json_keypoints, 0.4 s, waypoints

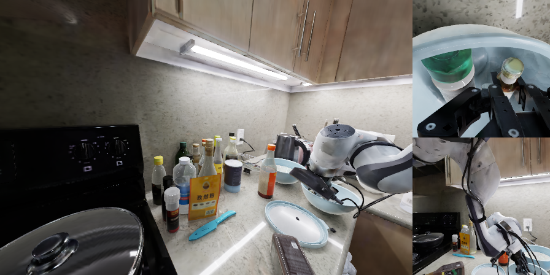R 544 -304 46, 18 -46 -87, 97 -9 24, 21. Camera 378 394 393, 81 -54 -21, -55 -84 3
{"arm": {"points": [522.5, -249.2, 150.8, 524.0, -302.6, 41.4, 563.2, -306.1, 51.1]}}

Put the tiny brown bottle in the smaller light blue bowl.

{"arm": {"points": [517.8, -246.6, 157.0, 513.5, -299.3, 46.0, 564.7, -303.7, 58.8]}}
